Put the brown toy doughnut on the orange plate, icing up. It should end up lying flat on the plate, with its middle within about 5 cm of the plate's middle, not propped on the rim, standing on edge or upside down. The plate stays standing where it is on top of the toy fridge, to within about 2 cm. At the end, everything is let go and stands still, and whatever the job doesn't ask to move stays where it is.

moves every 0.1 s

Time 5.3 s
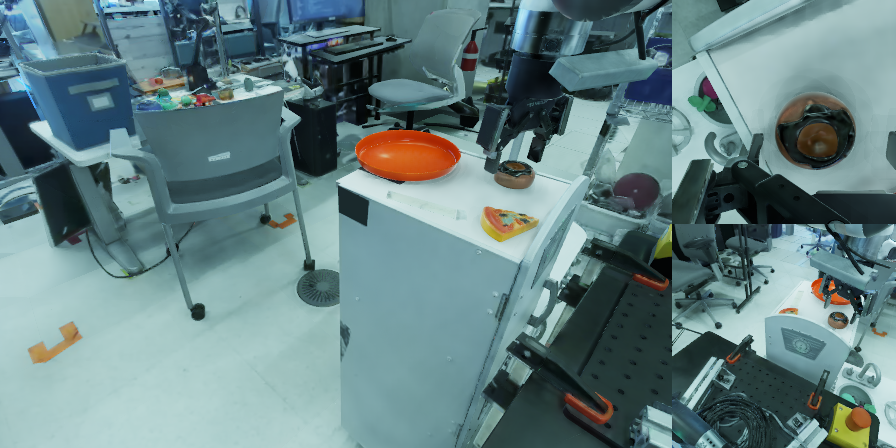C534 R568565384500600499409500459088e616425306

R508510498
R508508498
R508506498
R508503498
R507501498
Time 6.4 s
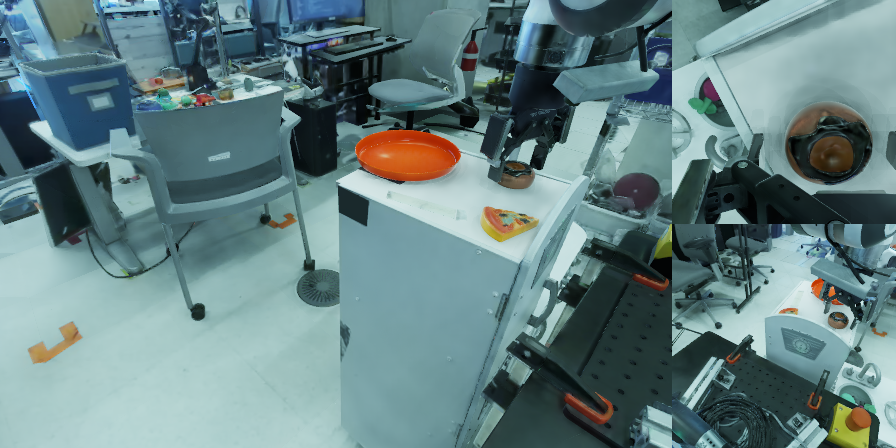C534 R571569384500600499409500458088e615426308

R500497498
R500497499
R499497499
R499498499
hold
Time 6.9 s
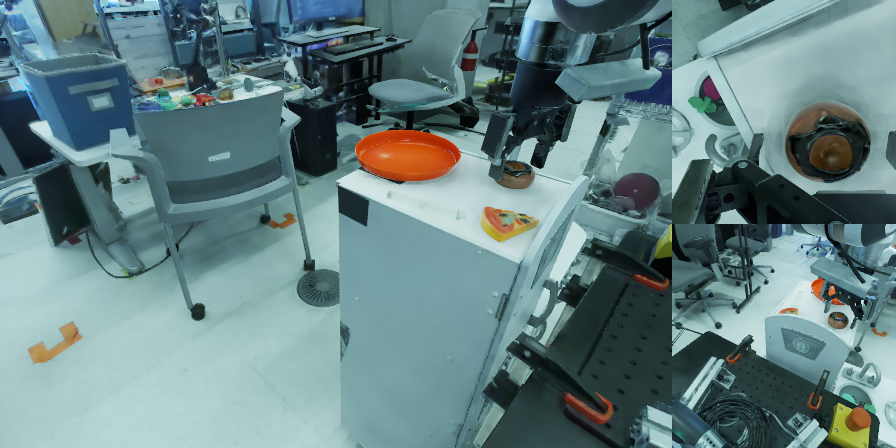C534 R571568383500600499409500458088e615426307

hold
hold
hold
R500500500500500500460
R500500500500500500460
R500500500500500500460
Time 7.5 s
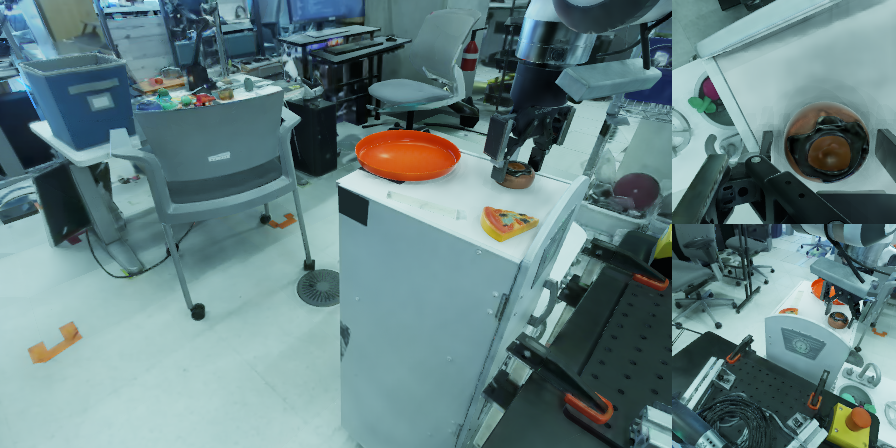C534 R570568383500600499409500458076e616426307

R500500500500500500460
R500500500500500500460
R500501500500500500460
R500501500500500500460
R500501500500500500460
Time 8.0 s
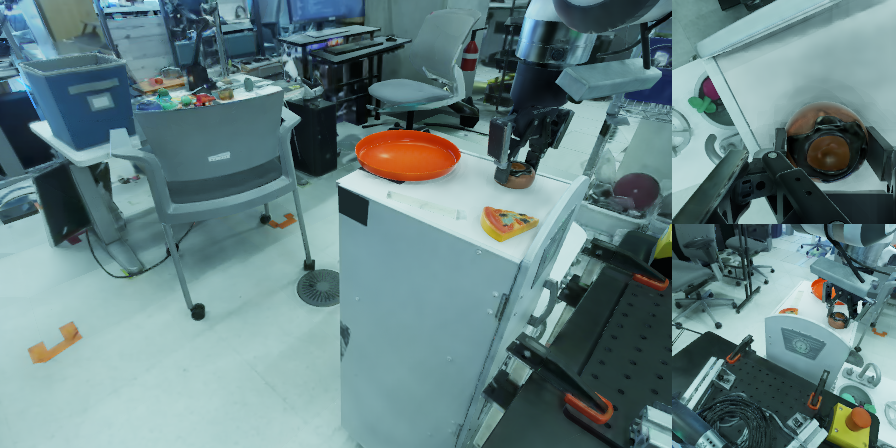C534 R570568383500600499409500458059e616426307

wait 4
R500493500
R499486500
R497473502
R494462502
R491460503
R487462505
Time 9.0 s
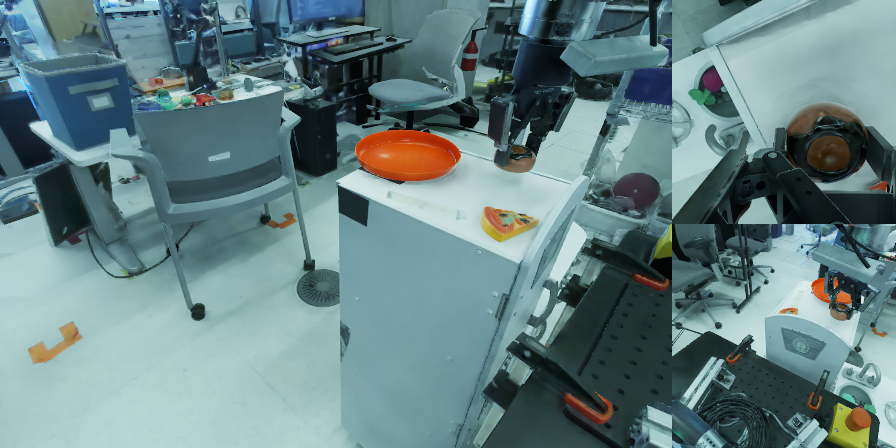C534 R569561384498600501410499457059e618424304

R490473505
R493485503499501498490
R497493502498502497490
R499497501498502497490
R499497502498502497490
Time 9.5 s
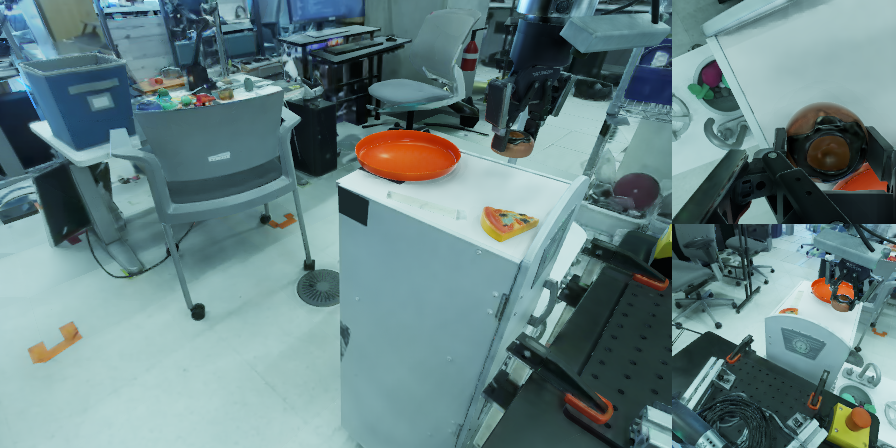C534 R567555385498600501410498457059e619422301

R498497503499501497490
R498497503
R499499504
R501501504
R503503503
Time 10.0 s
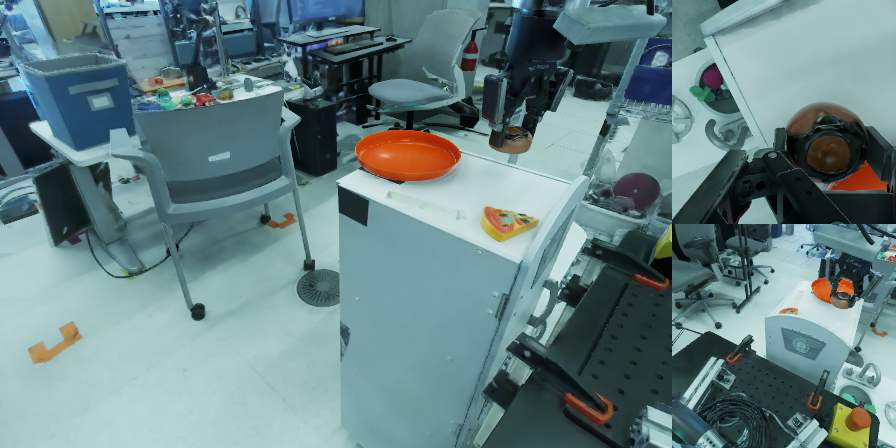C534 R566554385500600499409500458059e619423302

R503503503
R502502501
hold
hold
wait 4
R488498506
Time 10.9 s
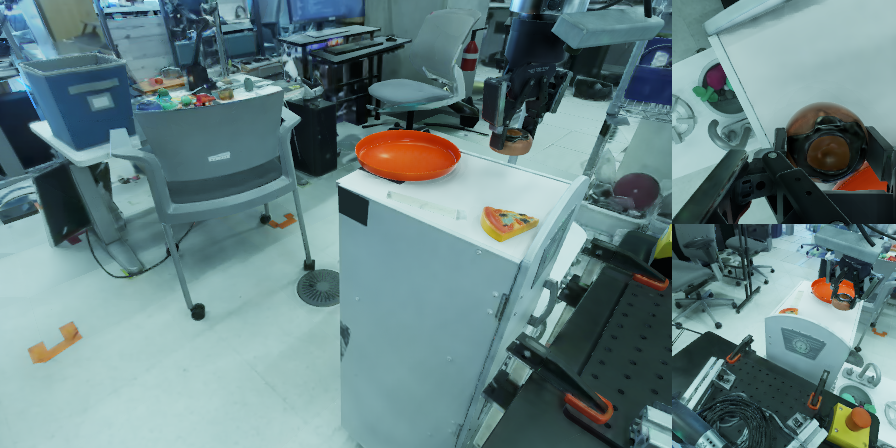C534 R566555385501600499409500457059e618423303

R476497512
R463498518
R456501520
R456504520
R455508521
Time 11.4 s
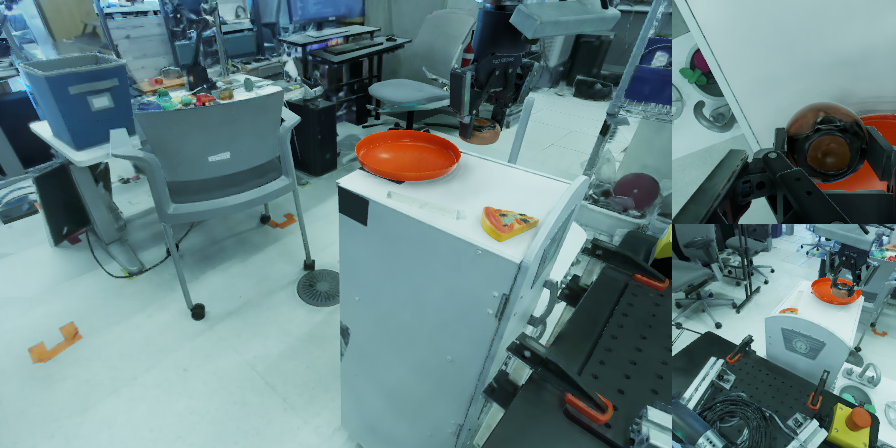C534 R556552390500600501410501457059e614425306

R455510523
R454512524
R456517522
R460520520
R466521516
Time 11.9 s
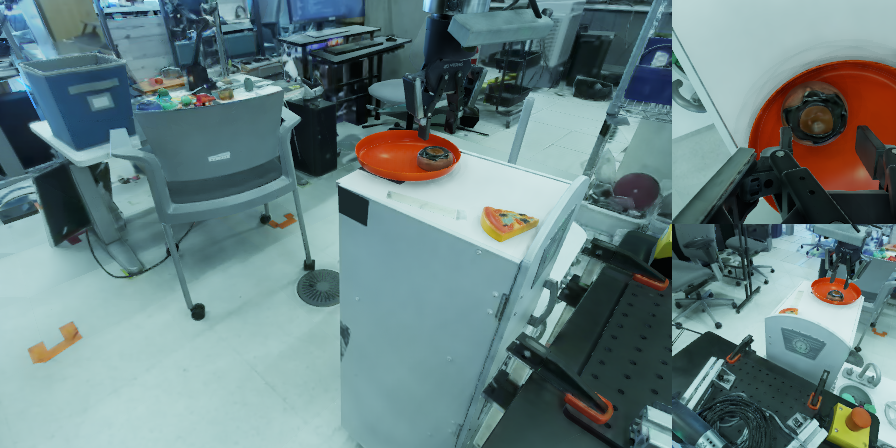C534 R540556398501600501410501457046e604433314

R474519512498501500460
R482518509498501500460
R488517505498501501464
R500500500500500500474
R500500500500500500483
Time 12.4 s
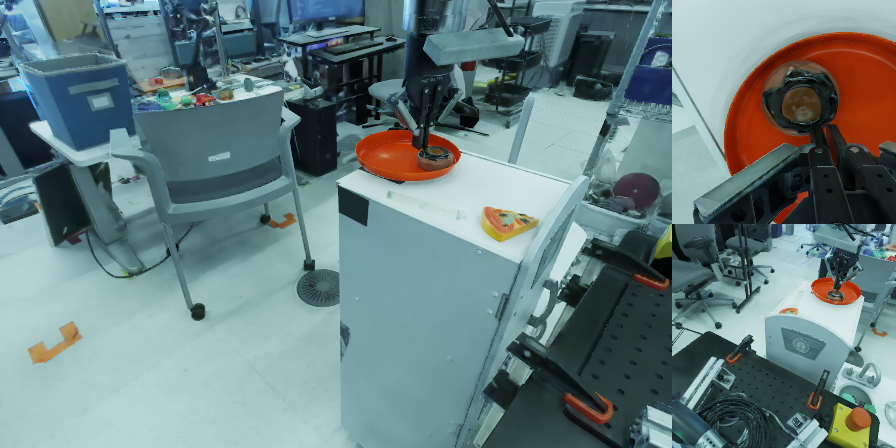C534 R535561401501600501409502458004e600438318

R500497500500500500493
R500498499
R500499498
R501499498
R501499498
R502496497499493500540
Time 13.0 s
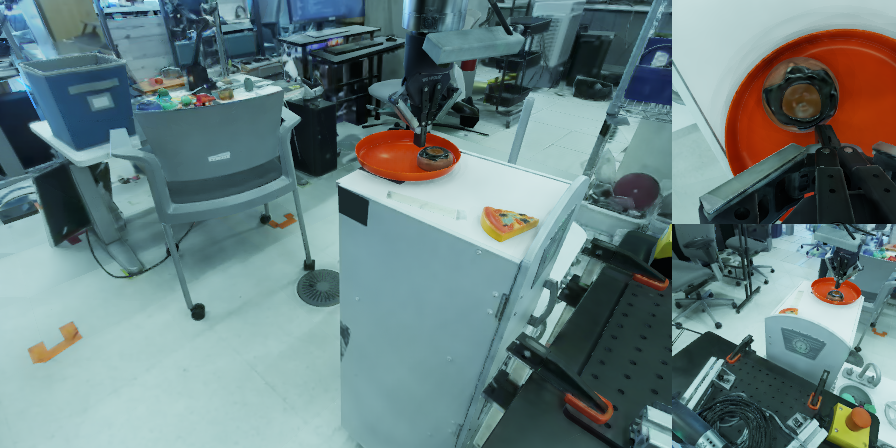C534 R535561401501600502409502458000e600438318

R502493497499486500540
R505492495499480501540
R508490493498477501540
R512492490498476501540
R515494488498476501540
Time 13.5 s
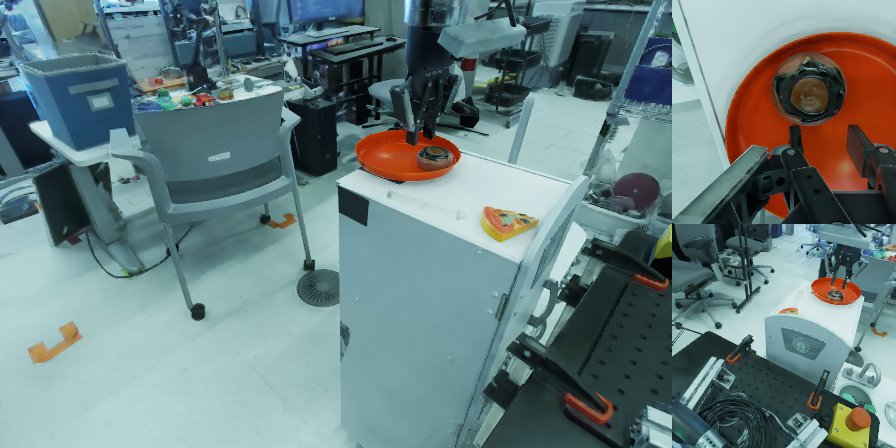C534 R535559402501600502420502441038e601438318

R514496488498482501537
R513498487498483501529
R513498487498483501520
R512499488499483501511
R512499488499481501500
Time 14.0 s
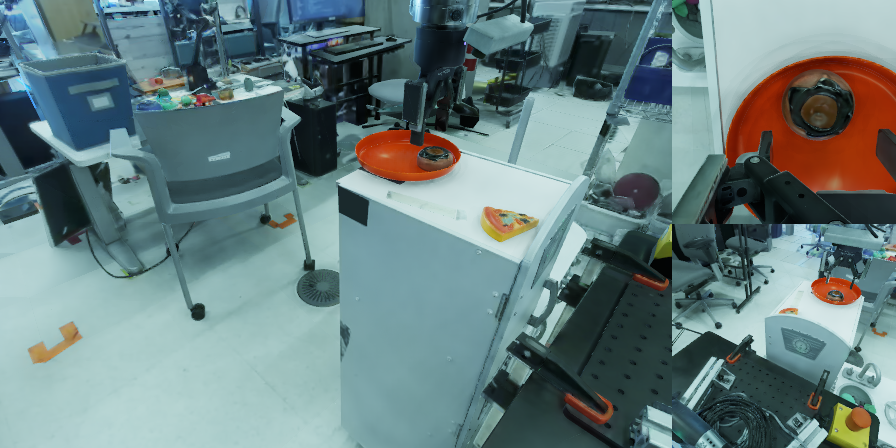C534 R538558400502600500433501425077e604436317

R512499489499478502500
R510499490499483502500
R508499492499489502500
R506498494500494502500
R504498494500496502500
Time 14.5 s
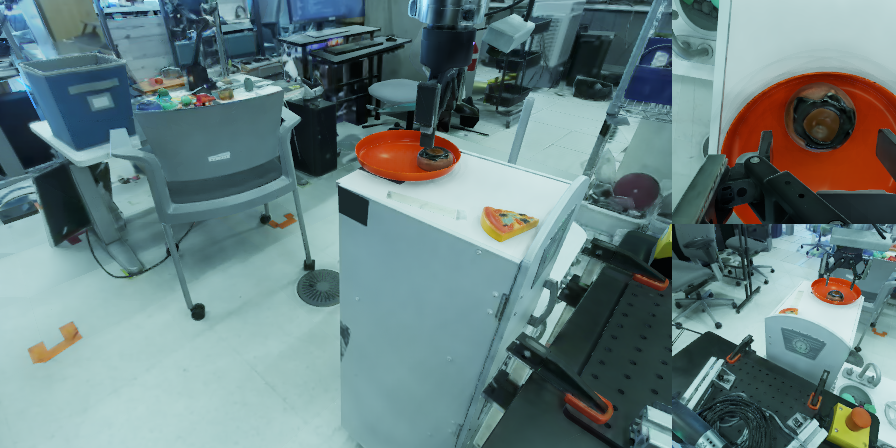C534 R541559398502600499446500416077e605435317

R503498494500497502500
R504499495500497502500
R503499496
R502499498
hold
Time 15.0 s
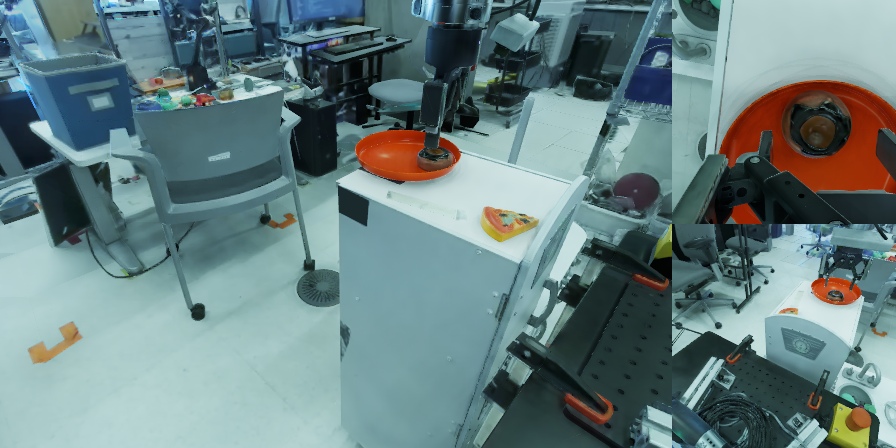C534 R542558397501600499449500414077e607434317

hold
R498501501
R498501501
R499501501
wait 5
R499508501
R499514501
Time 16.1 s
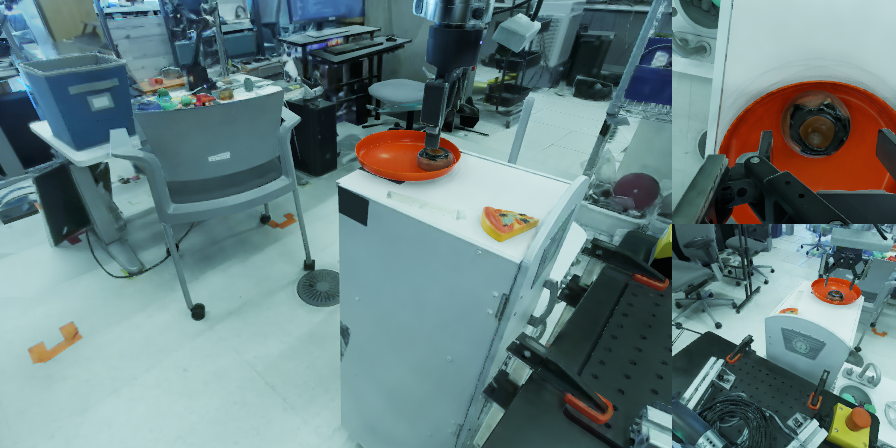C534 R542558396500600500449500414077e607434316

R499515501
R499517502
R499516502
R499515502
R499514502
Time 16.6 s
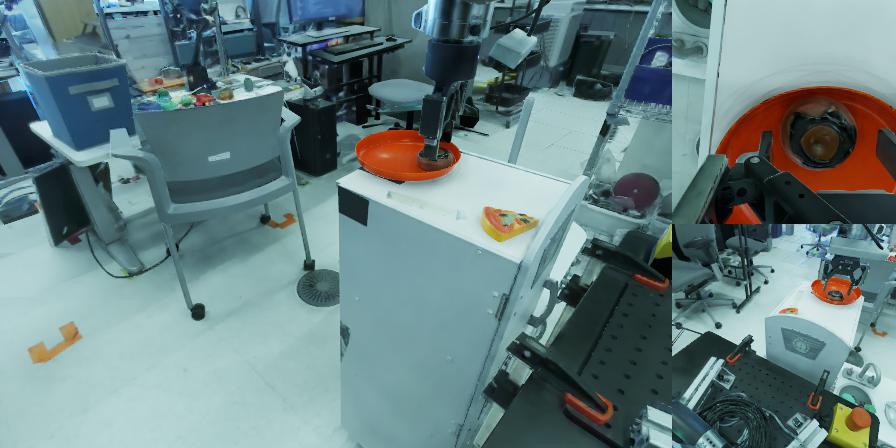C534 R542563396500600499449499414077e606435318

R499511502
R499511502
R499511502
R499510502
R499508502
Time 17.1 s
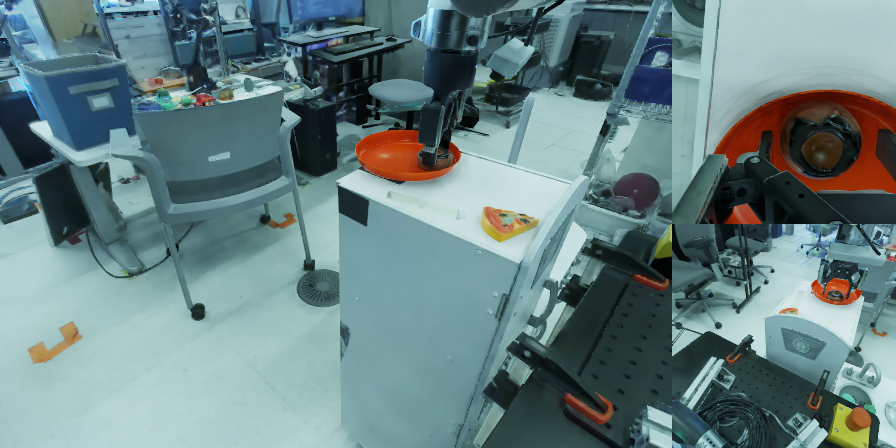C534 R542566396500600499449499414077e605436319

R500505502
R500503502
R500503502
R500503502
R499502502
R499501502
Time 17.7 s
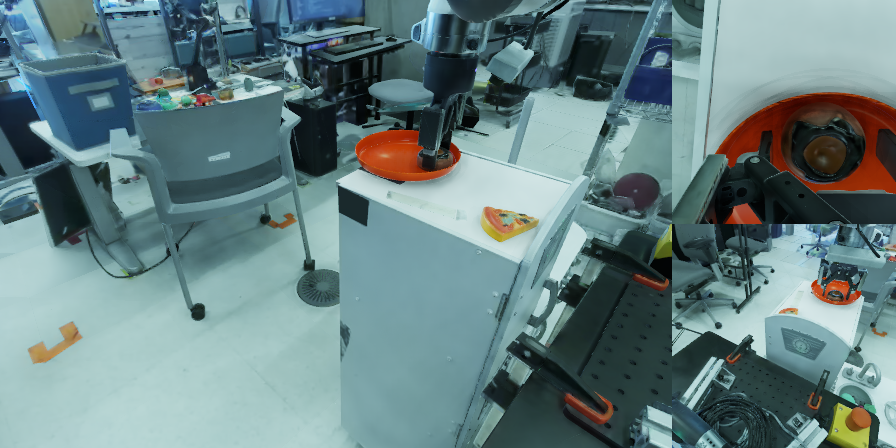C534 R542567396500600499449499414077e605437320

R499500502
R498500502
R498499501
R498499501
R498500501
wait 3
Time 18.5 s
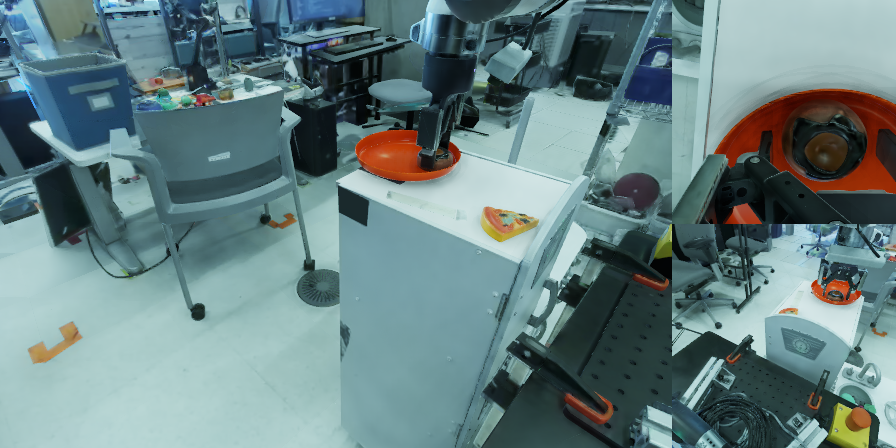C534 R541567397500600499449499414077e605437320

hold
hold
hold
R501499499500500500460
R501499499500500500460
R501499499500500500460
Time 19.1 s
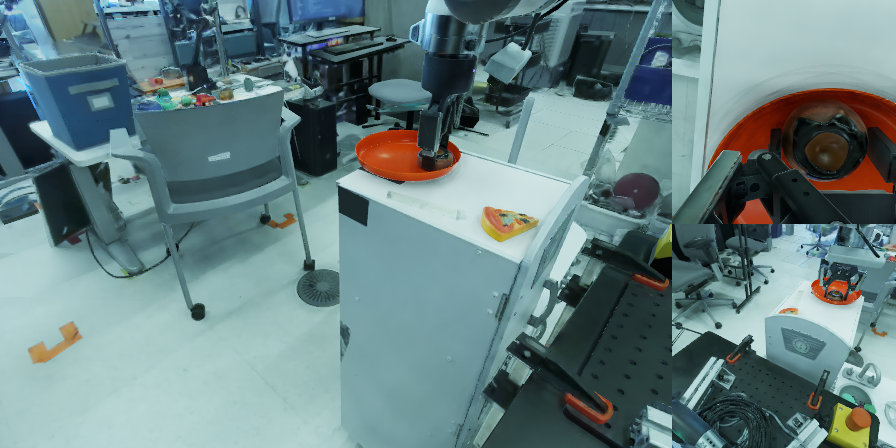C534 R541567397500600500449500414062e605437320

R501499499500500500460
R501499499500500500460
R501499499500500500460
R501499499500500500460
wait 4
R500495499
R500491500
R497487501
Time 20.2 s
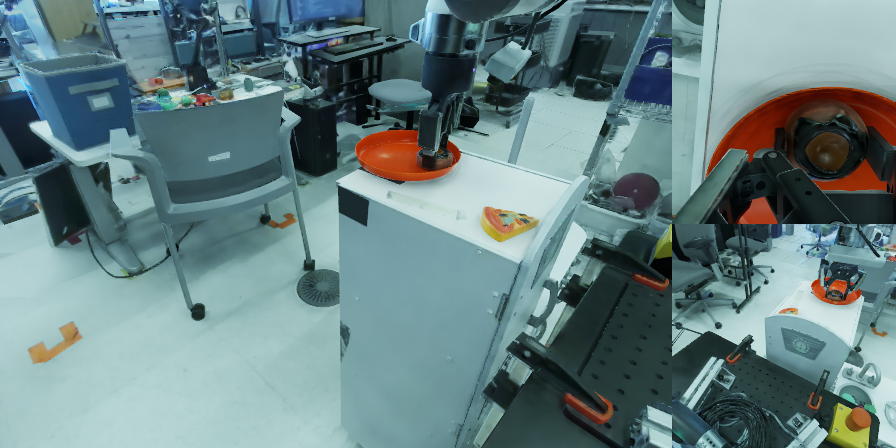C534 R541567397500600500449500414059e605437320

R495484502
R496487501
R497491499
R499495498
R500497498
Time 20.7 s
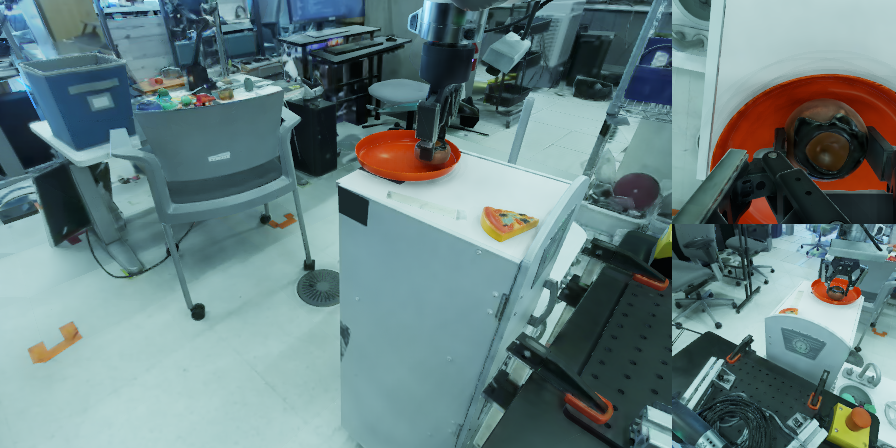C534 R540564398499600500449500414059e605436319

R500497498
R499498499
R499498499
hold
hold
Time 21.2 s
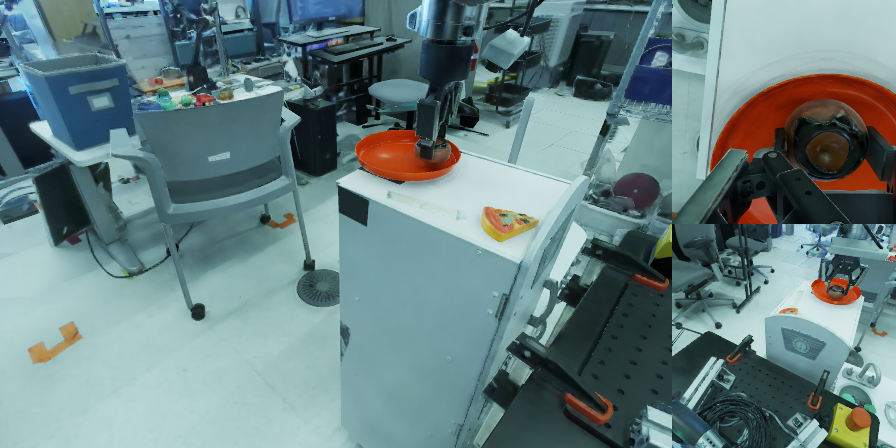C534 R540563398500600500449500414059e605436319

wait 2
R495500502
R490500506
R485501509
R483504511
R483508511
R487511510
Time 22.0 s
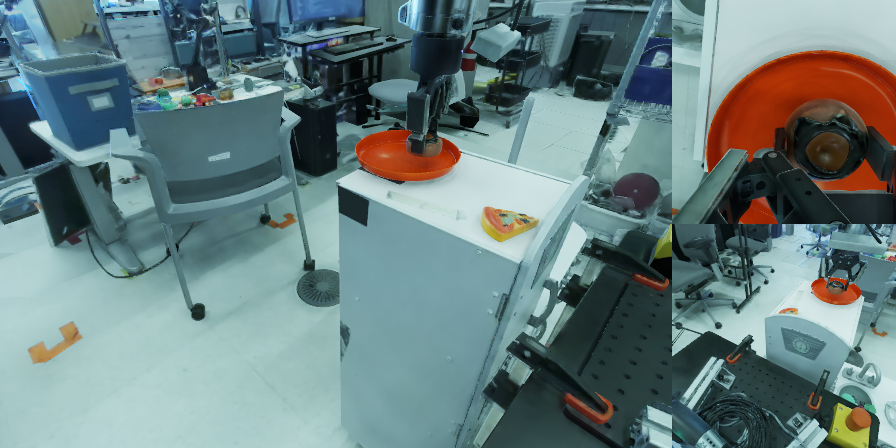C534 R536561399500600500449500414059e604437320

R489513509
R491514509
R491514508
R492514508
R493514507
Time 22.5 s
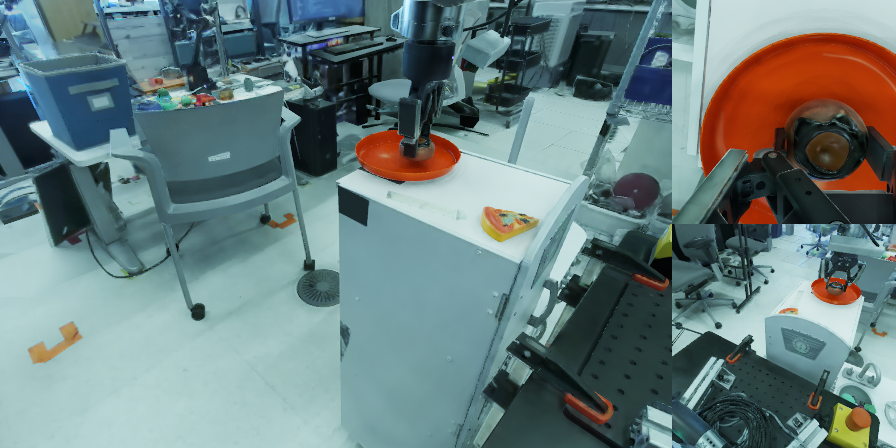C534 R534564401500600499449499414059e602440322

R495514506
R496512505
R496510505
R496508505
R497507505
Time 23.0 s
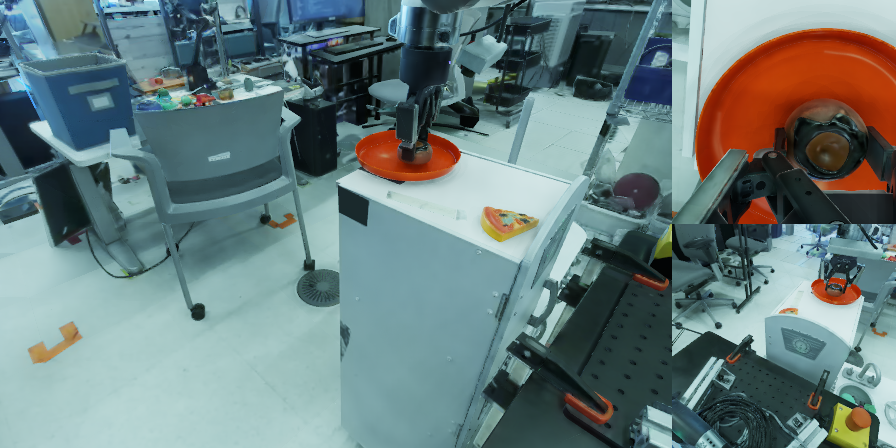C534 R533565401500600499449499414059e601441323

R497507505
R497507505
R498506505
R498505504
R499503503
R500501502
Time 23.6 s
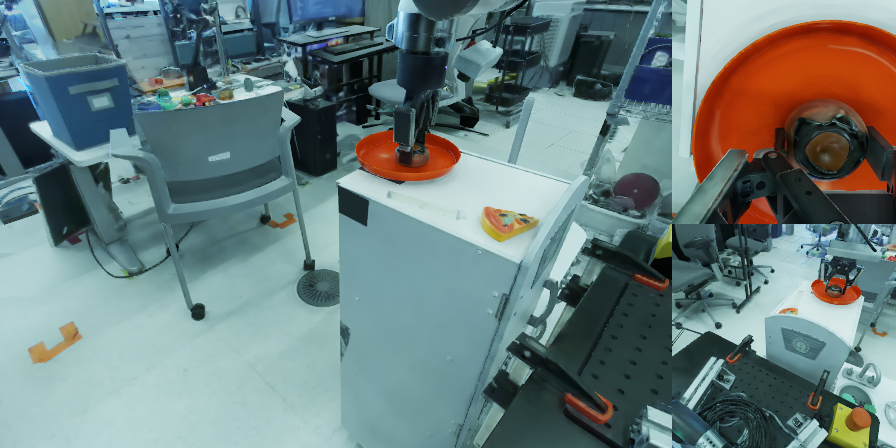C534 R532567402500600499449499414059e600443324

hold
hold
hold
R501499501501500500529
R501499501501500500529
R501498501501500500529
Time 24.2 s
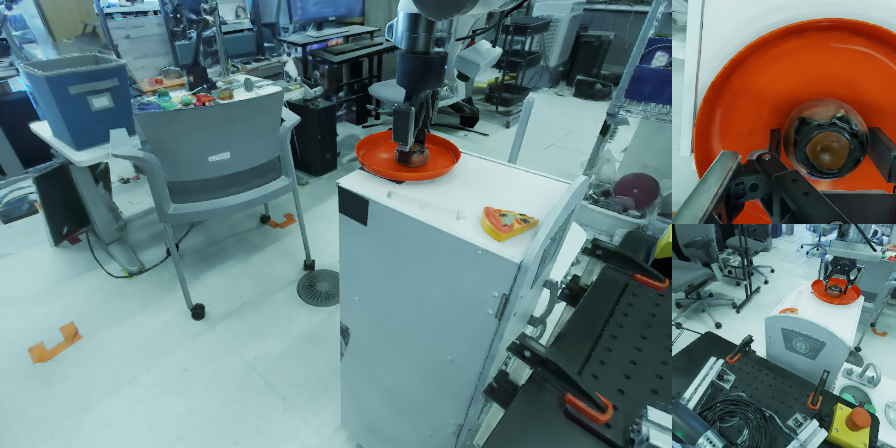C534 R532567402500600499449499414070e600443324

R501497501501500500522
R501492500500500500513
R501487500500500500505
R502475499
R503464497
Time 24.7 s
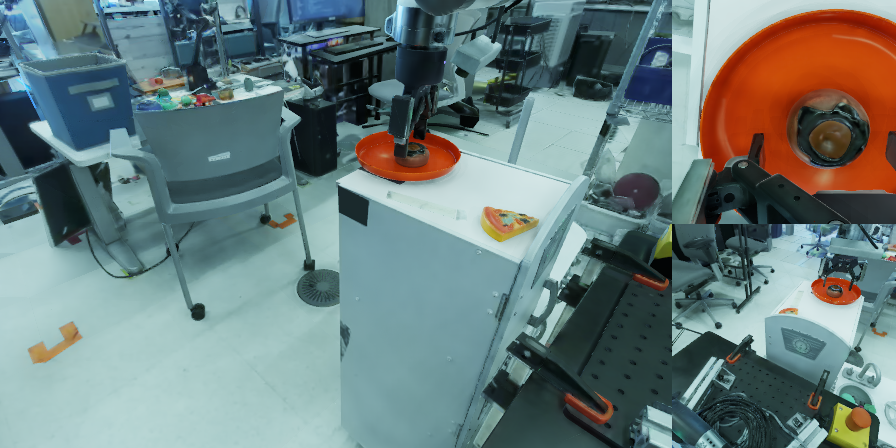C534 R531564404499600501449500414087e601442323

R506454494
R509448490
R511451486498500498500
R512456484497500498500
R511471484497500498500
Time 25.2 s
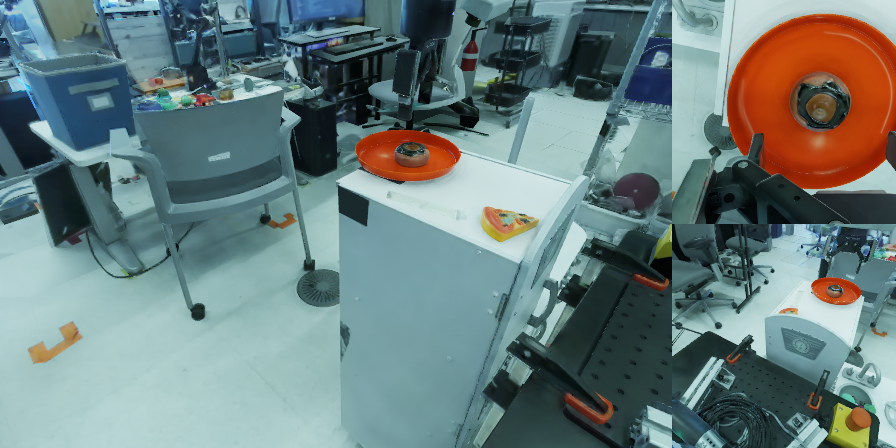C534 R532548404499600502449501414087e604436318

R510485485497500498500
R508495486497500499500
R508499486497500499500
R507499487497500499500
R507498488497500499500
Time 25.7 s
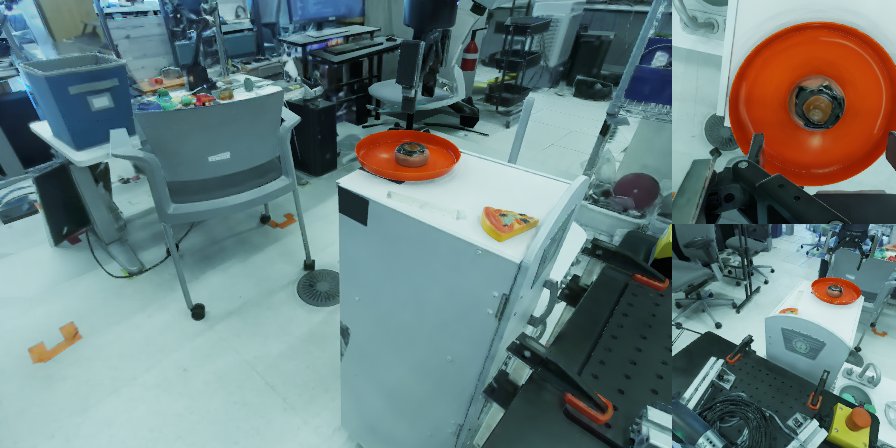C534 R533546403499600502449501414087e605435317

R506497489497500499500
R504497492
R501497494
R499498497
R498500498
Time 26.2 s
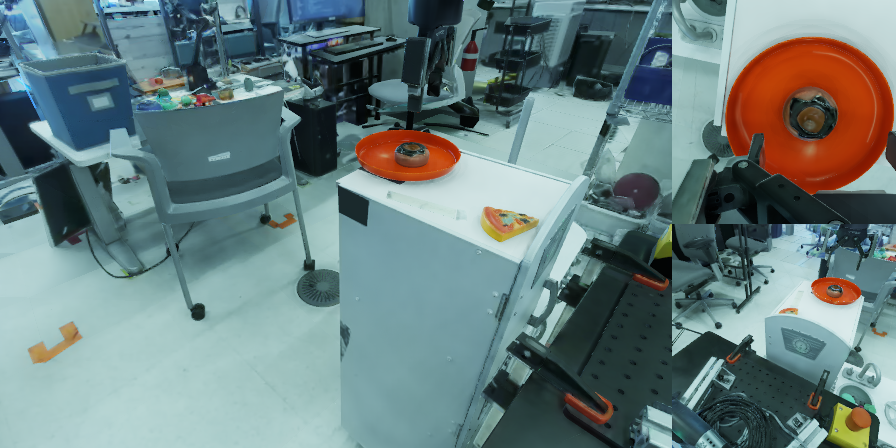C534 R535545400501600500449501414087e606433315

hold
R499502501
R499501501
R499501502
R500501502
R500501502
R500501502
R499501502
R499501502
R499501501
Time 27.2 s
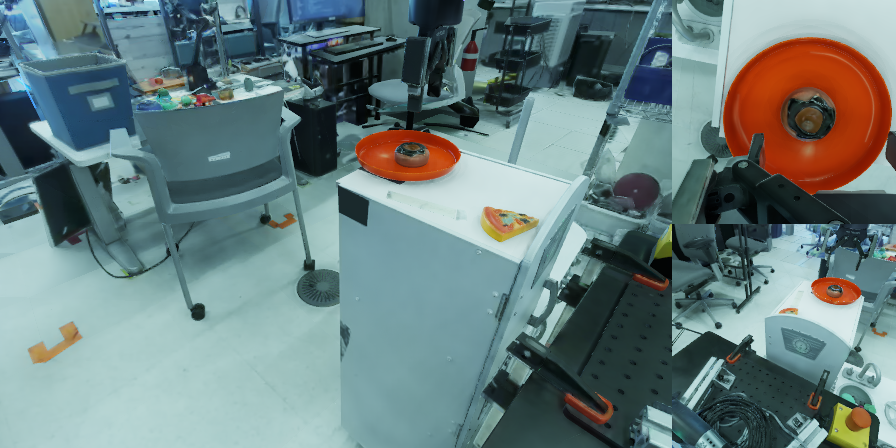C534 R535545400500600499448500414087e606433315

R499501501
R499501501
R499501501
R499501501
R499501501
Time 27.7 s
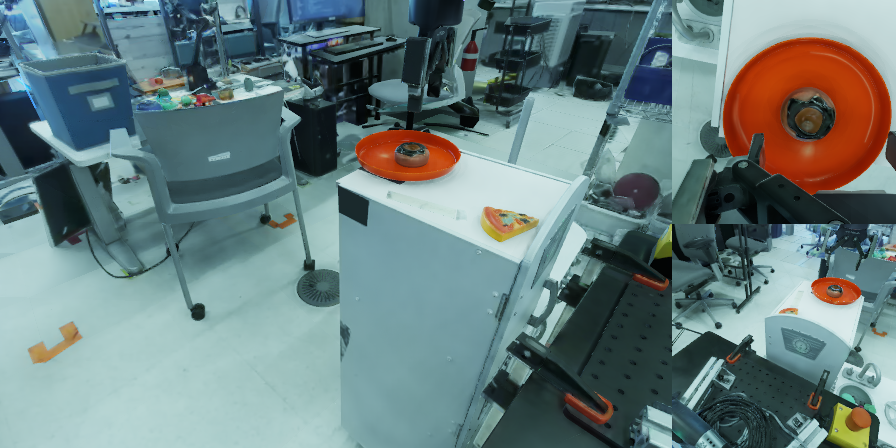C534 R535545400500600499449500414087e606433316

R499501501
R499500502
R499500502
R499500502
R498499502
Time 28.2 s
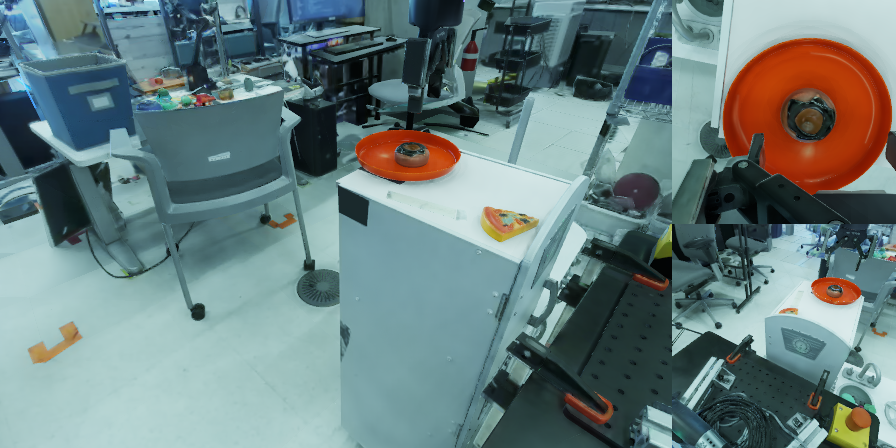C534 R535546400500600499449499414087e606433316

R498499501
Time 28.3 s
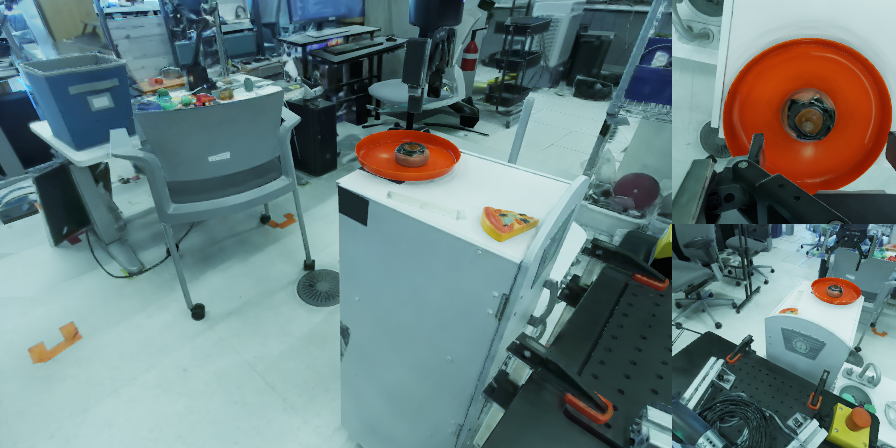C534 R535546400500600499449499414087e606433316

done
